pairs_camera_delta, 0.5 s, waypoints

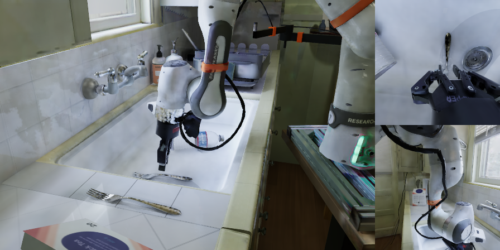R -80 130 1055, -13 89 43, -14 41 -90, 42. Camera 409, 0 -92 -39

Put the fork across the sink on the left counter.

position x=+0 y=+0 z=-4 rotation rx=+0.2 ry=-0.4 rz=-0.4 grip=-1
